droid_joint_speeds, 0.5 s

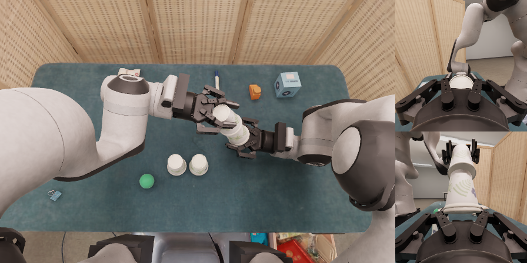R joints -10 34 -7 -134 83 77 145, 432 -105 144, 10 99 14, 99 -10 3, 67. L joints -10 4 -3 -138 -91 101 98, 430 -87 298, -9 -99 -13, -99 10 -5, 46. Camera 171 -1 835, 36 0 -93, 6 -100 2

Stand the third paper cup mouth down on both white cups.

[0.00, 0.00, 0.00, 0.00, 0.00, 0.00, 0.00, 0.21, 0.02, -0.08, 0.02, -0.01, 0.04, -0.03, -0.07, 0.46]
